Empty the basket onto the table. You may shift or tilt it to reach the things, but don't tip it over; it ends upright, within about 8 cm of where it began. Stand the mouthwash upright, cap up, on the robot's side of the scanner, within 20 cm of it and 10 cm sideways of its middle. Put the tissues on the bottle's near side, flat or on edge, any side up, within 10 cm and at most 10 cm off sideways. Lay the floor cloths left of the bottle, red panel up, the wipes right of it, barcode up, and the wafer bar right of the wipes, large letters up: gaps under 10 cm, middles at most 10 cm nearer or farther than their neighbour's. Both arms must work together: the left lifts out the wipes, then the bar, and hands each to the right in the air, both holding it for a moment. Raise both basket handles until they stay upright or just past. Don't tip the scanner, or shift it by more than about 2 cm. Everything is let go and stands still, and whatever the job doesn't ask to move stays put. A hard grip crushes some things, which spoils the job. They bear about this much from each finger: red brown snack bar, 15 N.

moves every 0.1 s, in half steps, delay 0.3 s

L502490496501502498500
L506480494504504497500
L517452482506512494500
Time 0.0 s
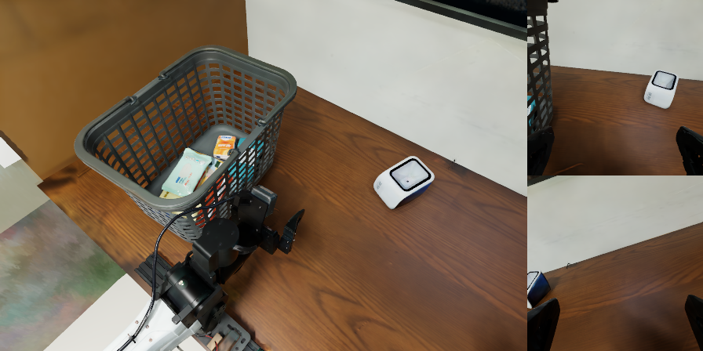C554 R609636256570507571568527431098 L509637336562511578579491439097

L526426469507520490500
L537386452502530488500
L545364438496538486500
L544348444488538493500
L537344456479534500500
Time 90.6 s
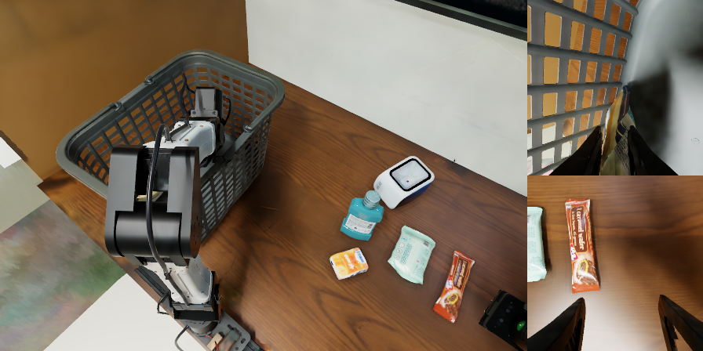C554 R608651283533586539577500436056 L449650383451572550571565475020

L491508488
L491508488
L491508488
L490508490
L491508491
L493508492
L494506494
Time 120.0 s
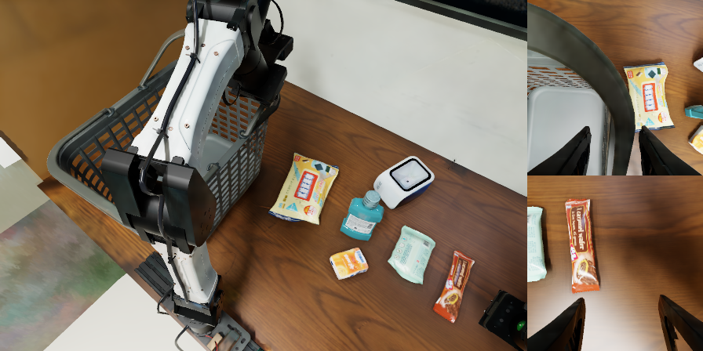C554 R608651283533586539577500436056 L501605377525588541586499450038

hold
L503500499500500500495
L503500499500500500495
L504500497500500500490
L504500497500500500490
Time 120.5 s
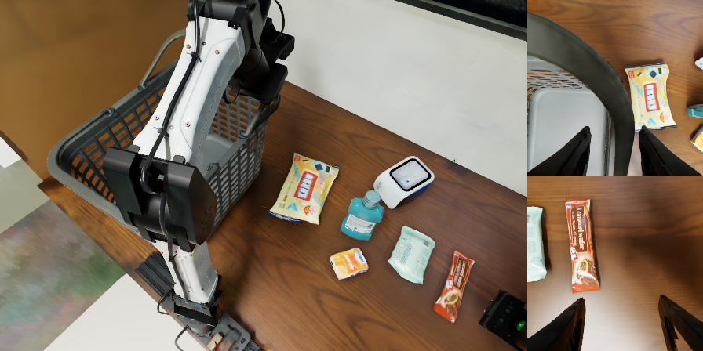C554 R608651283533586539577500436056 L501605377525588541586500449037

L504500497500500500490
L504500497498498499490
L501500498498498499490
L501500498500498500491
L500500500501498498493
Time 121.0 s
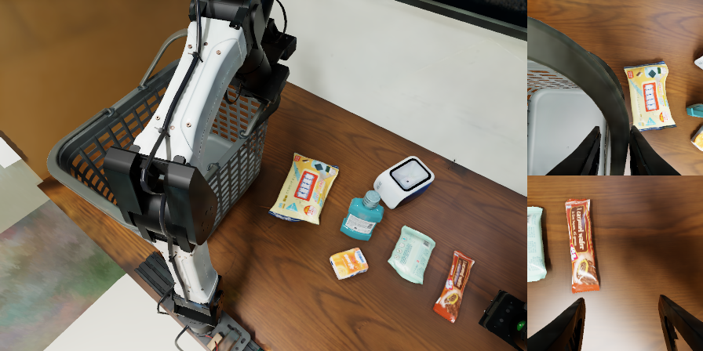C554 R608651283533586539577500436056 L502605377525588541585500448021

L499500502501496498495
L499500502501496498495
L497496501505498496495
L496492498508498493505
L496484491521498486500
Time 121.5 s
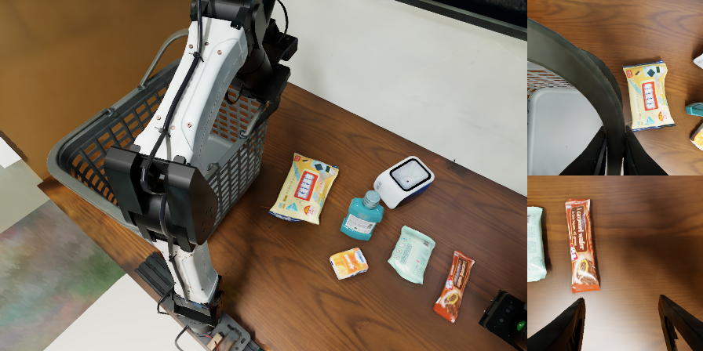C554 R608651283533586539577500436056 L502605377525588540585500447013

L493474483529500479500
L487464473537500472500
L484458466542502468500
L483458459545502467500
L482462454545502467500
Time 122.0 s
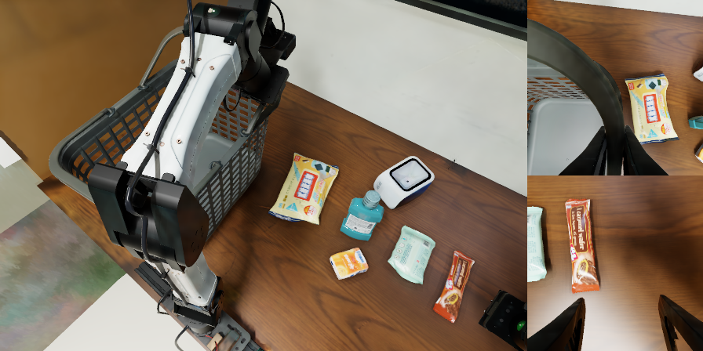C554 R608651283533586539577500436056 L502603378530580552586502449013

L480464453546502466500
L478466452546502466500
L476472451546502466500
L476476448545502467500
L476482448545502467500
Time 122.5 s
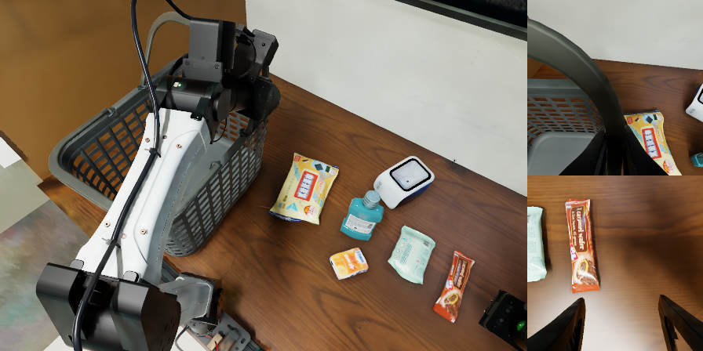C554 R608651283533586539577500436056 L499596373544548576586501449013

L475486450545504467500
L477490454538504471500
L482496457532504474500
L489500465521504482500
L489502474515502485500
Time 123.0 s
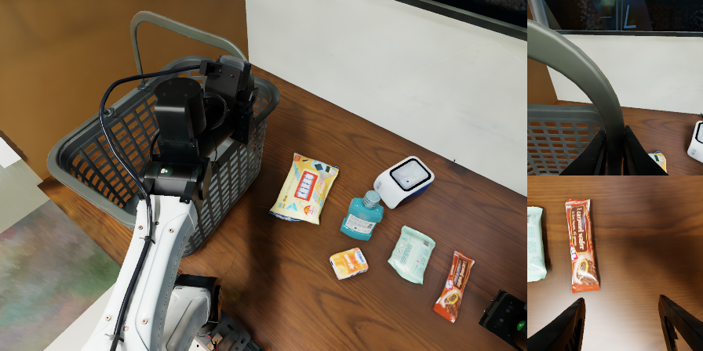C554 R608651283533586539577500436056 L494591365551507586586500449013

L493500483507502490500
L495500488504502493500
L495500493
L495500493
L495500493
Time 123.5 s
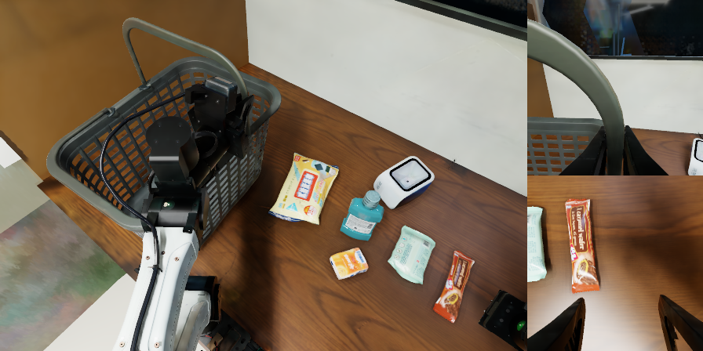C554 R608651283533586539577500436056 L492590361552490585585500448013

L497500494
L496500495
hold
hold
hold
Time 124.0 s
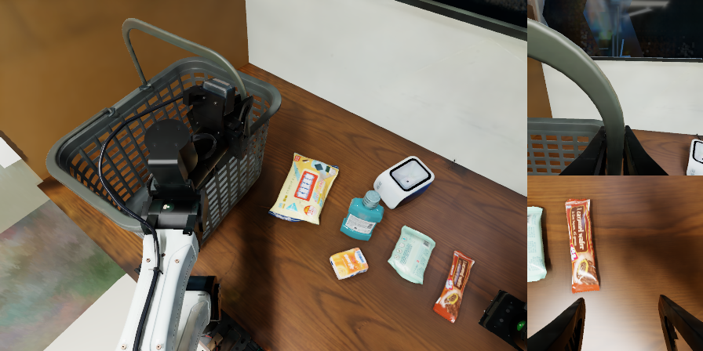C554 R608651283533586539577500436056 L492590360553488584585499447013

hold
hold
L497500496505498496500
L495500493511498492500
L492500489515498490500
L491500488515500490500
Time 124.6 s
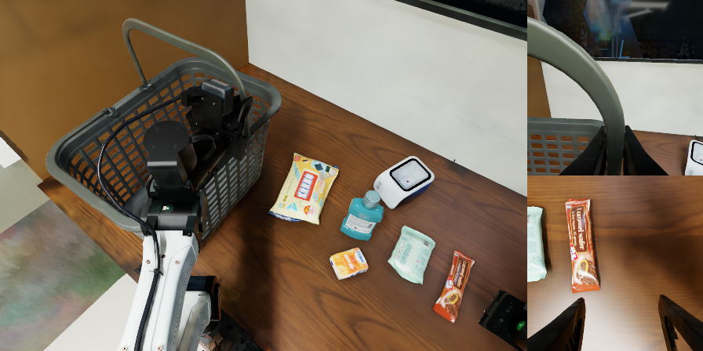C554 R608651283533586539577500436056 L492590360553487584585498447013

L492498494508500493500
L495500497
hold
hold
hold
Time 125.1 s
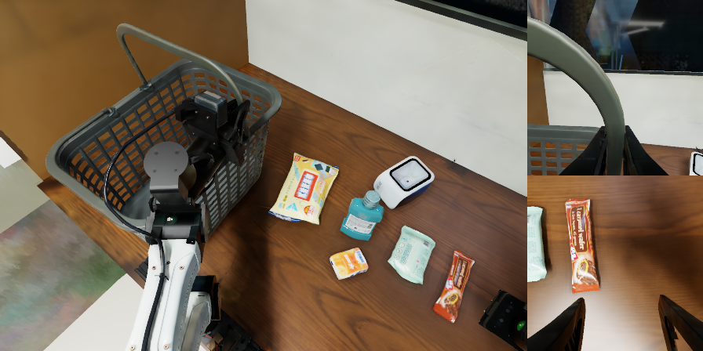C554 R608651283533586539577500436056 L491590358552477582584498446013

hold
L499500502500498500528
L499500502500498500528
L499502502500498500516
hold
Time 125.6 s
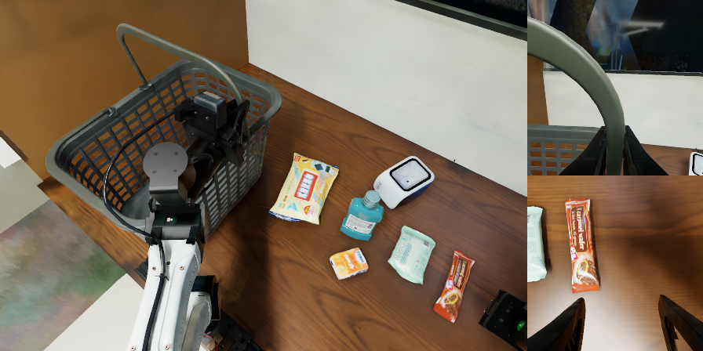C554 R608651283533586539577500436056 L490590357552476582584498446019

L501504503
L504504502
L498502495498500504500
L492498489495500504500
L476476473494496506500
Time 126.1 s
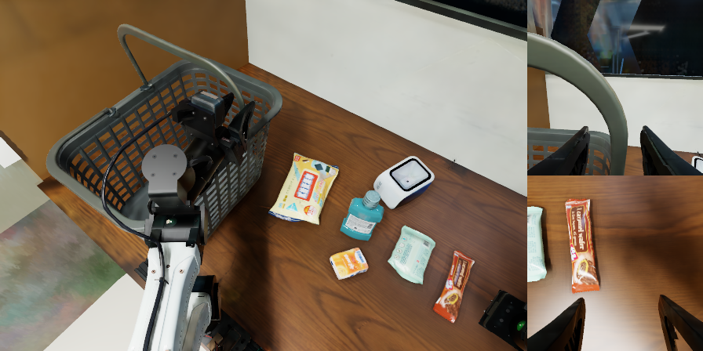C554 R608651283533586539577500436056 L490589357550474582585498447040

L463450460496492507500
L448410449498482504500
L434392449497472501500
L417400464491458495500
L406414481484448491500
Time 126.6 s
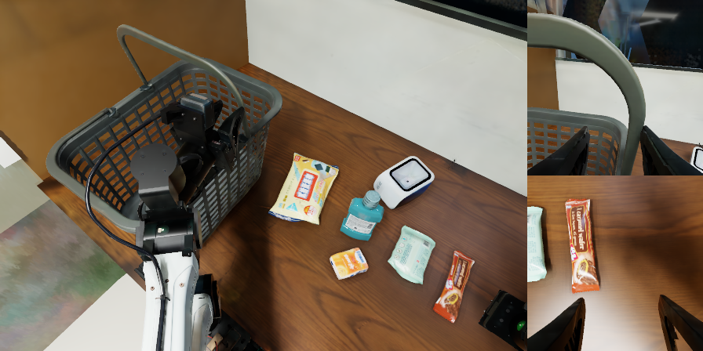C554 R608651283533586539577500436056 L483590354544484588589493454040

L392448499474440486500
L374476514466434484500
L364510513457432484500
L363524506451432485500
L372530488449436489500
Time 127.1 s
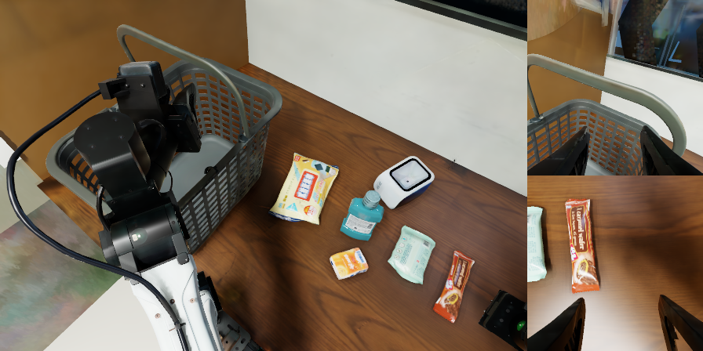C554 R608651283533586539577500436056 L464577350511499599598481489040

L379532476447440492500
L388536456445442493500
L396536444440446493500
L409534428438450492500
L419530418437454491500
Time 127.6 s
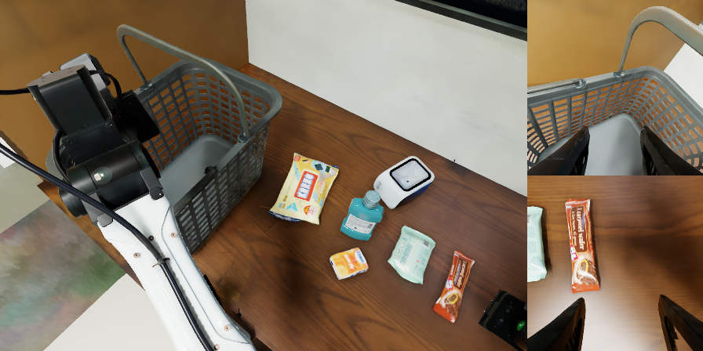C554 R608651283533586539577500436056 L439589349473543586586471542040

L436522416442462494500
L450514421448468495500
L462506439461478497500
L473492454472486501500
L482486474486494504500
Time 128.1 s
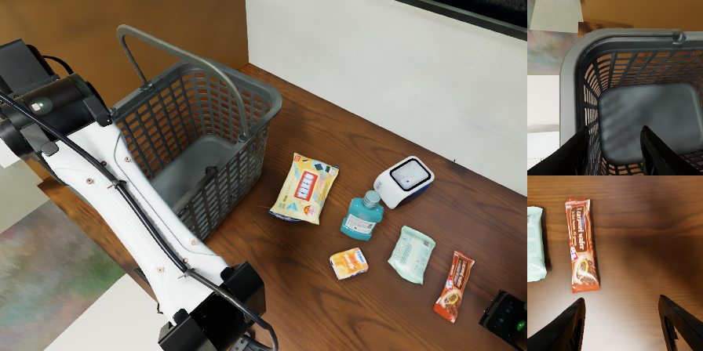C554 R608651283533586539577500436056 L425601334462581544563488577040

L488486489493498505500
L493488496
L495488497
L498488499
L498488499
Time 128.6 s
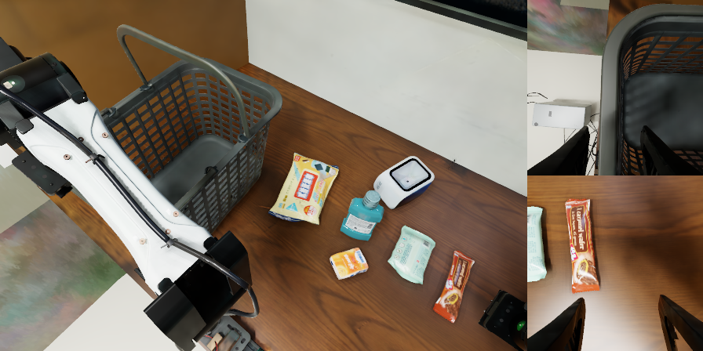C554 R608651283533586539577500436056 L421603327461588527556499583040

L498492499
L500496500
L500498500
hold
hold
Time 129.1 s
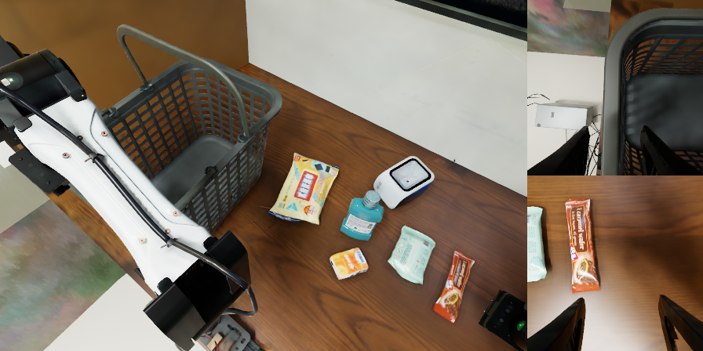C554 R608651283533586539577500436056 L421602327460588527556500583040

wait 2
L500506500500500500492
L498512499500500500492
L499528497
L500542496501502498500
L503554490
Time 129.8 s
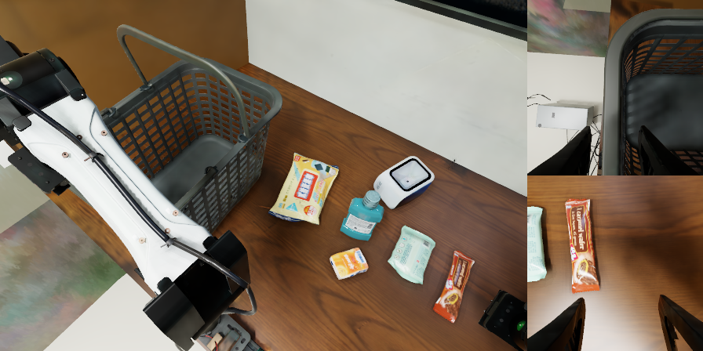C554 R608651283533586539577500436056 L421601327460588527557501582035

L505554491
L508544493
L509536496
L509524500
L509518500
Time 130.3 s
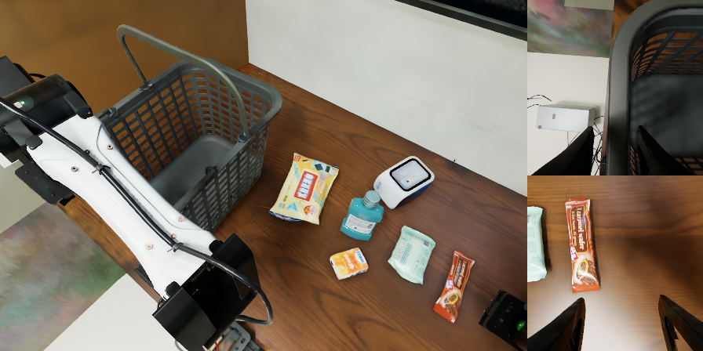C554 R608651283533586539577500436056 L419608325459587526556502583033

L508512502
L508512502
L508512502
L508512502
L506508501
